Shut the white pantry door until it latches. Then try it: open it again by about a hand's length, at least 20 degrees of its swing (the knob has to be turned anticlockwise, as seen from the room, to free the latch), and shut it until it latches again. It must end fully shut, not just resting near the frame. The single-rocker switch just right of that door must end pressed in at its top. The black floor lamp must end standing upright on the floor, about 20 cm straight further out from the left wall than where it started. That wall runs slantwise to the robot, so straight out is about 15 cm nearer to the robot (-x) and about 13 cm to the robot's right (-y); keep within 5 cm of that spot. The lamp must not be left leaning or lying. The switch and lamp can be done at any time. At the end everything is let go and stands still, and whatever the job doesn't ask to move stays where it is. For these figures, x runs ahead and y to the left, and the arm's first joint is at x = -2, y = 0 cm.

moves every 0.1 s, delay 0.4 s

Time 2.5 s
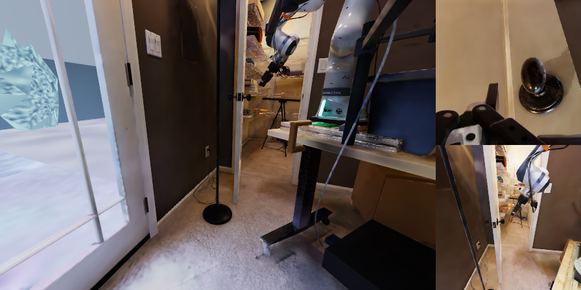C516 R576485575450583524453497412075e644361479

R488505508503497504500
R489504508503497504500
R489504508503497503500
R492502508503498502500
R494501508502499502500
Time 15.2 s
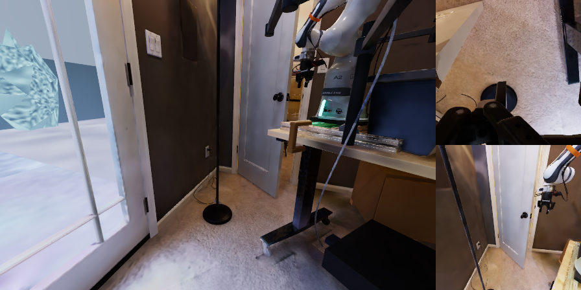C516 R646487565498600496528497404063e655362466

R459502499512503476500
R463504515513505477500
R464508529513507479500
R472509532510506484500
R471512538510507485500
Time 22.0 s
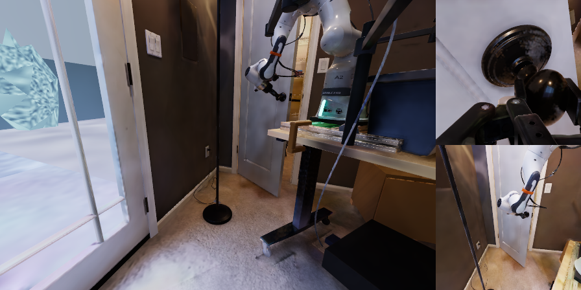C516 R622504601580551531516532407036e616381514

R522503521499491503490
R522503523499491503490
R523503525498490503490
R526503528498489503490
R519503523498491503490
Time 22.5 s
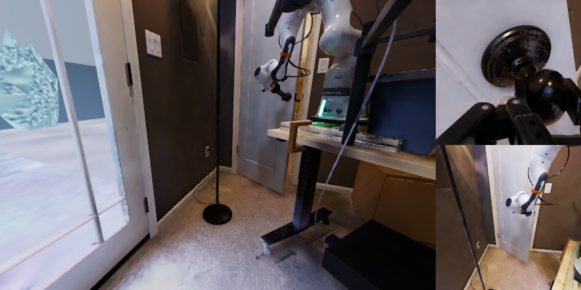C516 R638504611576551541528532410036e622379515

R520503526498491502490
R522503528498491501490
R526502533499490501490
R521502529499491500490
R523502534499491499490
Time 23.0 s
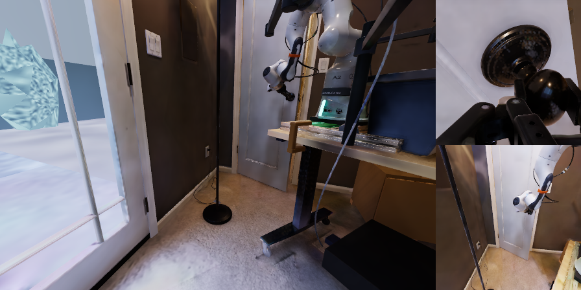C516 R649504620570552549537533413036e627379517

R525502537499491499490
R527502541499490499490
R522502535499491499490
R522502538499491499490
R523502541500491498490
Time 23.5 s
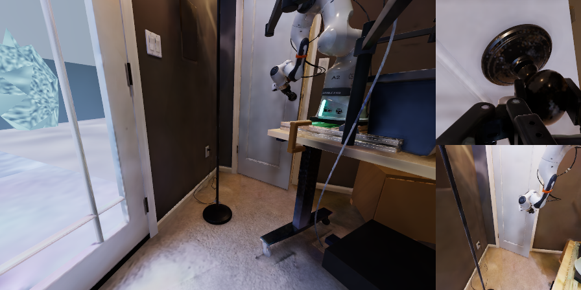C516 R657504629563553556545533417036e632380519

R525502545500489499490
R519502539500491499490
R520502542500491499490
R520502544500491499490
R518503542500491499490
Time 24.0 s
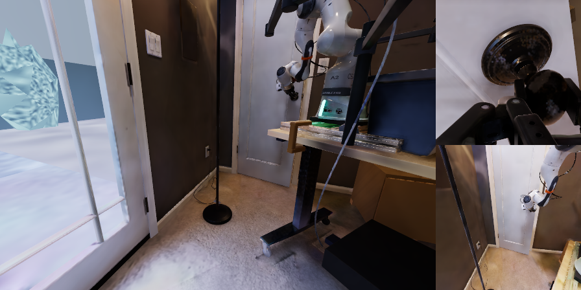C516 R666504640557554562554533422036e636384524

R517503543500491499490
R515503541500492499490
R512503538500492499490
R508503530500494499490
R506503527500495499490
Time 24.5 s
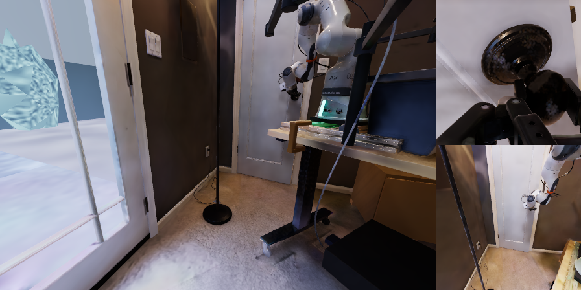C516 R674504652551554568562532428036e640389529

R504503525500496499490
R503503523500496499490
R502503522500496500490
R502503521500496500490
R501503521500496500490
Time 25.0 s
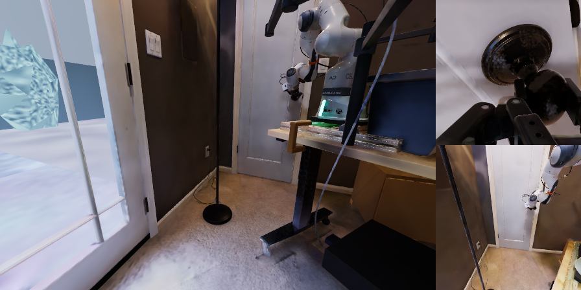C516 R678504660546553571567532433036e644395533

R502503522501496499490
R503503523501496498490
R503502523501496498490
R503502523502497498490
R503502523502497498490
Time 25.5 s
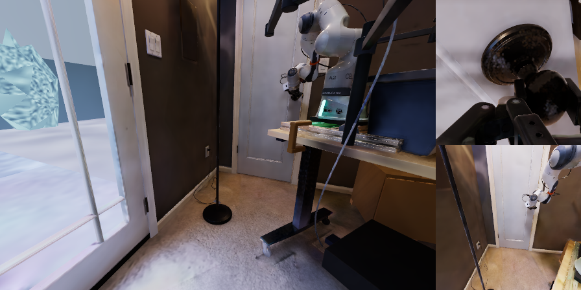C516 R679504663544554572568532434036e645396535

R503502523502498497490
R503502523502498497490
R503502523502498497490
R503502523502498497490
R503502523502498497490
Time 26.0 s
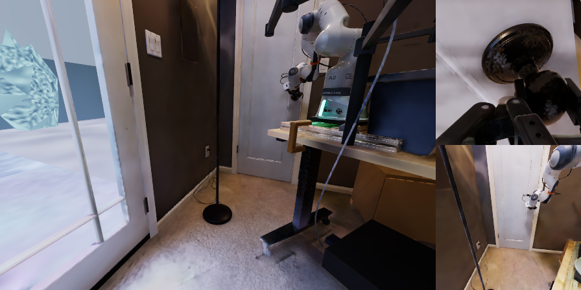C516 R679504663542555572568532435036e645397535

R501502519501499495490
R500502515500500492490
R499502510497501484490
R497502505494502478490
R497501503492502473490
R496501501491502472490
R496501500490502472490
R496501499490502473490
R495500497489502473490
R495500496489502474490
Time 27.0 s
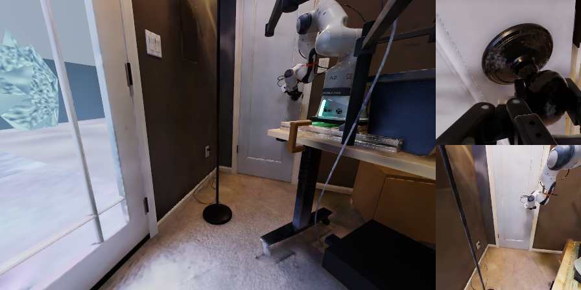C516 R680504662553551568572515433036e641397535

R493500493488502474490
R492500491488503474490
R488500484490505480490
R485500477493506486490
R478500467495509492490
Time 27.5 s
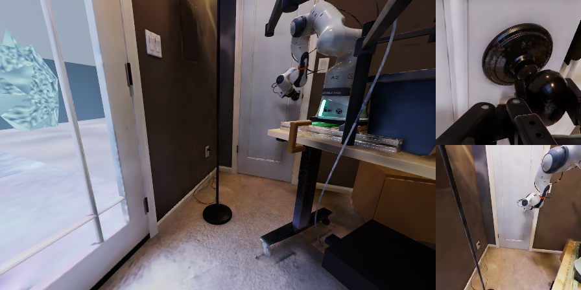C516 R680504662568538563572483432036e633400537

R473501459497510496490
R471501457498510499490
R467501453500511503490
R464501452502511508490
R462502450504511511490
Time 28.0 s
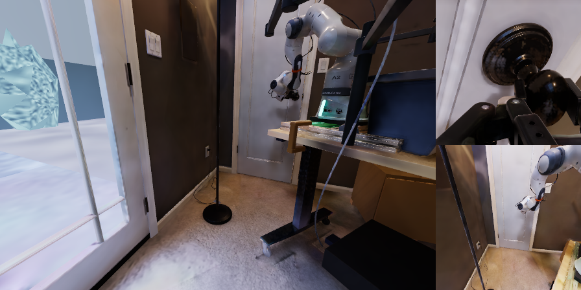C516 R678503656578528556562464430036e626402536

R468502461504509510490
R466502461504509510490
R464502461505509510490
R461502457506510511490
R466502465505508509490
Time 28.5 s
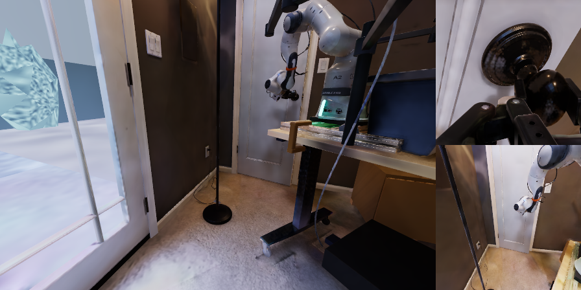C516 R669503642584529546554468422036e621397532

R463502464506508510490
R461502464507509511490
R457502461509510512490
R453502459511511514490
R450503458513511516490
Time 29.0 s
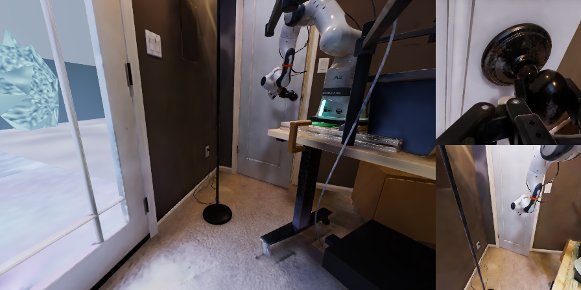C516 R660503631585535540548479415036e619391526

R458503467511509513490
R463503474513507515490
R468503479515505516490
R480503490517502517490
R489503498518499519490
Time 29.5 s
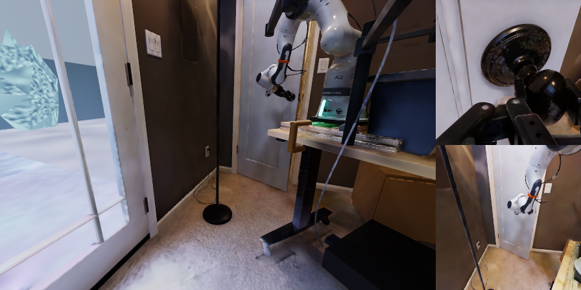C516 R649504619584542534539497408036e618386521

R505503511515494516490
R518503522511491514490
R526503530506489509490
R530503535502488506490
R530502536500488504490
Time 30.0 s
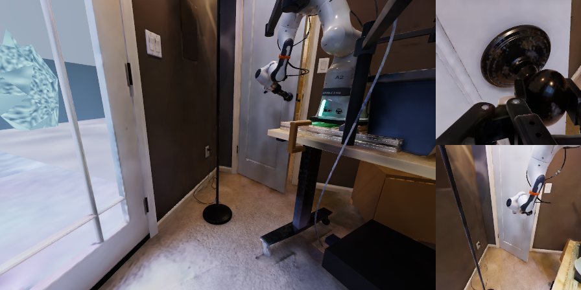C516 R642504614578549539532522408036e619382516

R528502537500489502490
R529502539501489501490
R530502542501489500490
R522502534501492500490
R522502536501492500490
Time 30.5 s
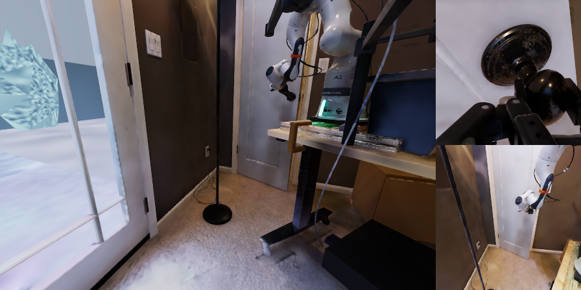C516 R653504624567553552542531415036e626380517

R522502539501492500490
R525502544501491500490
R527502549501490500490
R528502553501489499490
R523502548501490499490
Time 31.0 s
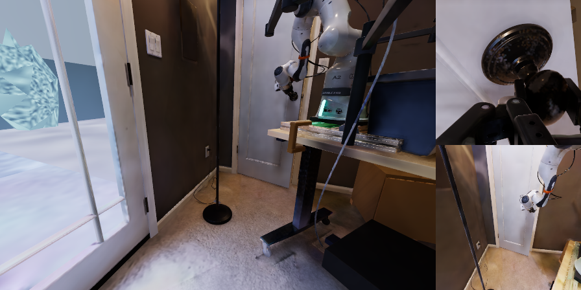C516 R663504635560554559551531420036e630383522

R521502548501491499490
R520502548501491500490
R517502545501491500490
R515502544502492500490
R512502540502493500490
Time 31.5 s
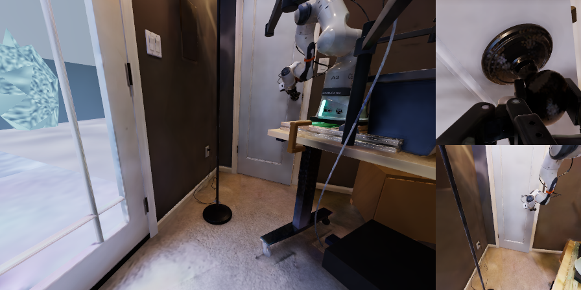C516 R672504648552554566560531427036e635389528

R510503536502494500490
R508503533502495501490
R506503531501495501490
R503503524501496501490
R503502523502497500490
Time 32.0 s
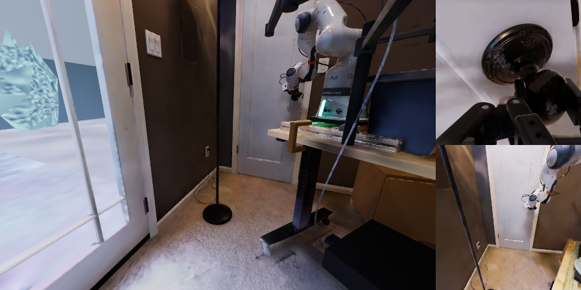C516 R678504660546554571567531433036e640395534

R499502516503500499490
R497502510503501498490
R495502505503503498490
R493502502503503498490
R492502499503504499490
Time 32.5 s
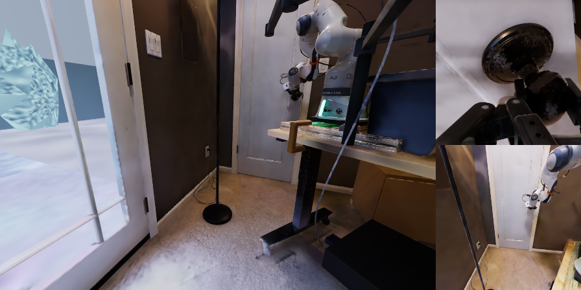C516 R679504663542556571569531435036e642398536

R490502496503504499490
R489502493502505500490
R488502491502505501490
R486502488501505502490
R486503487500504502490
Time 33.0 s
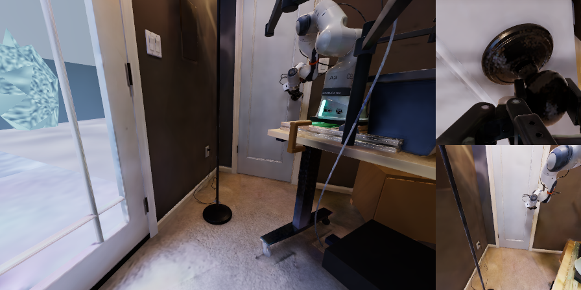C516 R680504663544554572569530434036e641398536

R486503487500503502490
R486503487500503502490
R486503487499502503490
R486503487499502503490
R485503487499502503490
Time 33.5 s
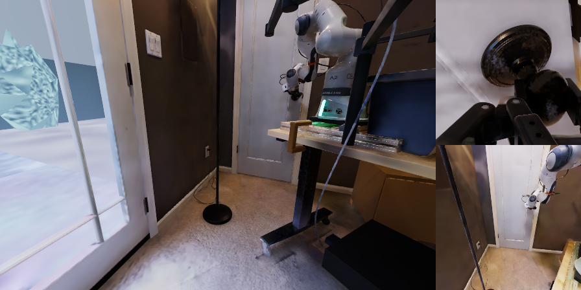C516 R680504663547552571568531433036e640397535

R485503487499502503490
R485503487499502503490
R485503487499502503490
R488503492499501503526
R490503497499500503526
R486495488499499503526
R484484482500500502519
R491464471499500499500
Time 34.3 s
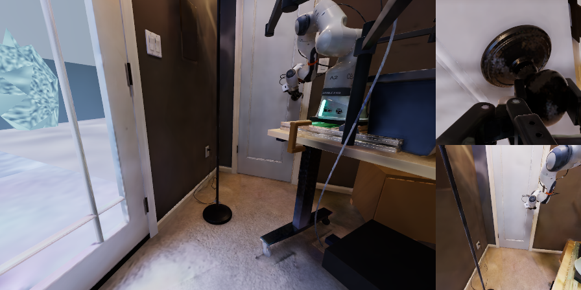C516 R680504663547551571568531433036e640397535

R498447462499500497495
R516436460498501493483
R530432459497502490485
R541434461496503489482
R545438463496504488490
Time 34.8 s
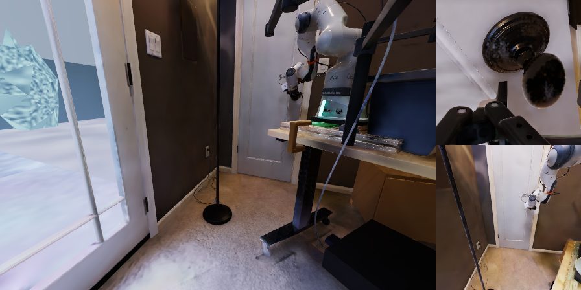C516 R677503659546554571568531433061e639394533

R546441466495504488482
R545442468495504488490
R544443469495503488482
R544443470495503488490
R543442471495503489481
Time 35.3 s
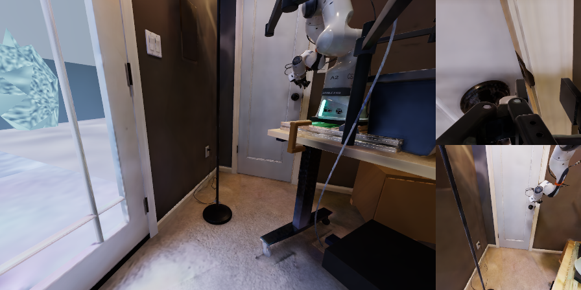C516 R690481649552550569569522431033e642380520

R543441473496504489490
R539437483496504490487
R535435492496503492500
R526437504497502495500
R520439514498501496500
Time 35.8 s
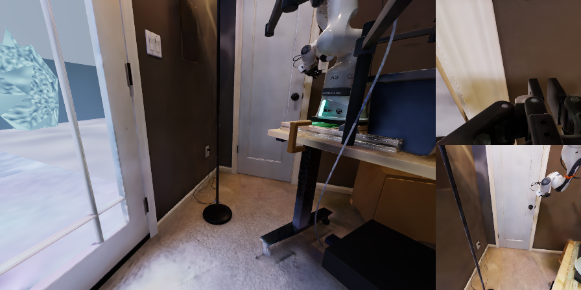C516 R706463641560546565570510429013e646372510

R512457514
R506476510
R502491506
R501497503
R501498503
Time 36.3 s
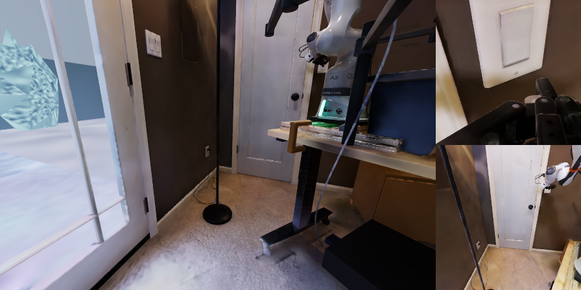C516 R719440639566543562568502426000e649368501

R501498503
R501498503
R501498503
R501499502
R501500502
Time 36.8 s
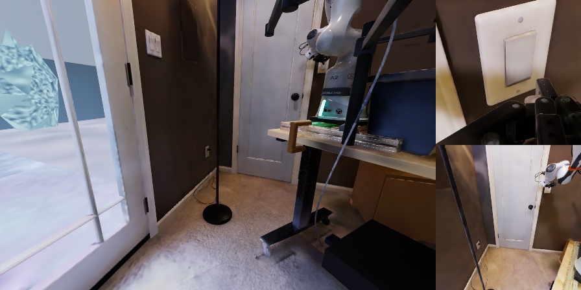C516 R720435641567542562568500426000e649368501

R500501502
R500501502
hold
hold
hold
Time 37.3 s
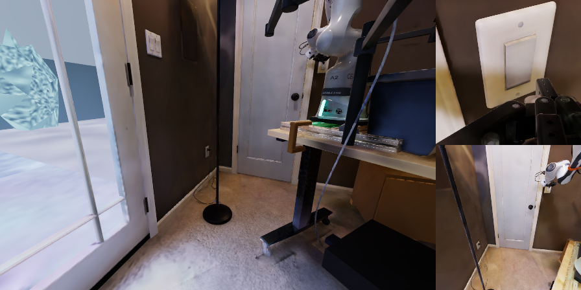C516 R721434641567542561568500427000e649368501

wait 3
R502500501
R504501503
R506501506
R507502507
R507502508
R506502507
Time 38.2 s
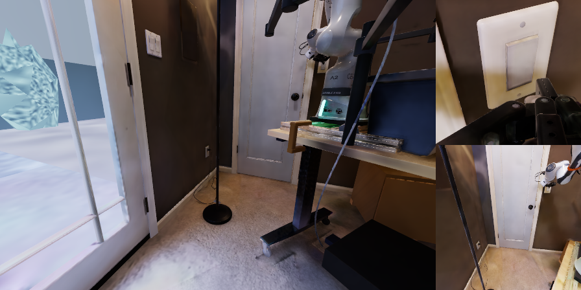C516 R721434642567542561568500427000e649368502

R505501508
R504500509
R504500510
R504500511
R504500510
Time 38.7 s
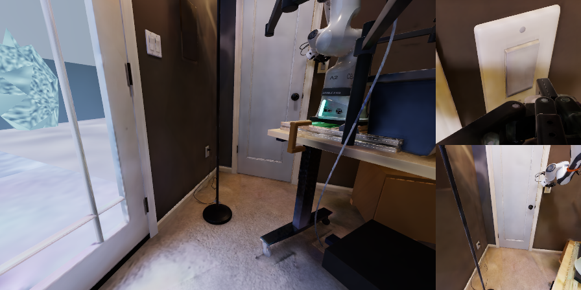C516 R723435643566543561568500426000e649369504

R504500510
R504499511
R504499511
R505499511
R504499508
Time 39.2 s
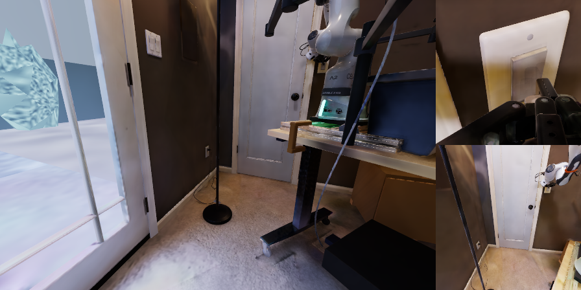C516 R724435647566543561568500426000e650371507

R504499508
R504499509
R500500500
R500500500500500500500
R500500499
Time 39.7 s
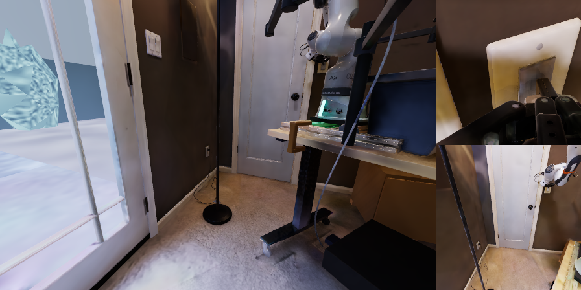C516 R725435649566543561568500426000e650373510

R499500498
R499499497
R499499497
R492499486
R485498475500500502500
R474496465499501505500
R464493457500503508500
R457491452499504509500
R464493456498504507500
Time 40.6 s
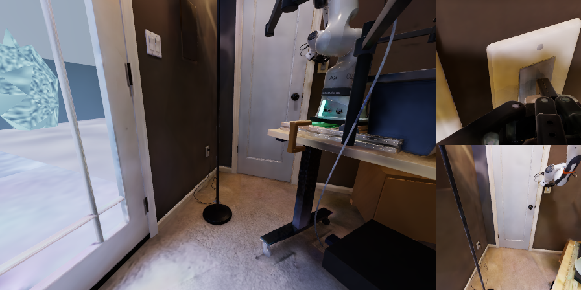C516 R725435649566543561568500427000e650372509

R461495457497504509514
R460496458497504511507
R456496458496505513500
R462497463496504510500
R461497462496504511500
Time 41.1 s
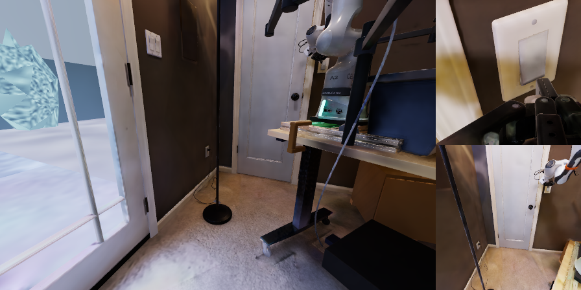C516 R715432641563548561567506426001e649367498

R459498461495504512500
R456498459495505513500
R463499463495504510500
R461499463496503511507
R460500461495504512507
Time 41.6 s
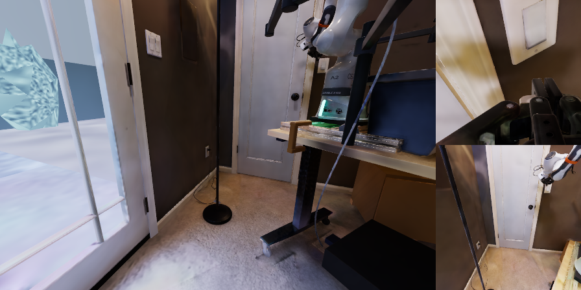C516 R702429634558557558562514423007e649363487

R456499459495504514506
R463500464495503511500
R462499463495503511500
R461500462495503512500
R457500460495504513500
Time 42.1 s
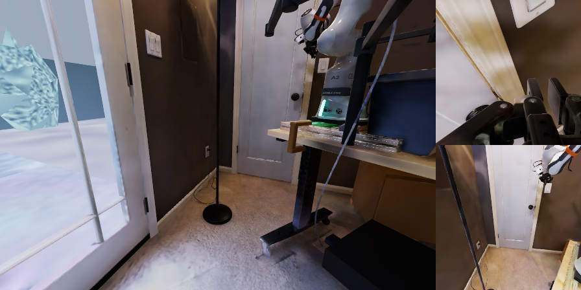C516 R689426626552566554556521420014e650362477

R464501465495503510500
R463501464495503511507
R462502463495504512507
R458501461495504514506
R465502465496504511500
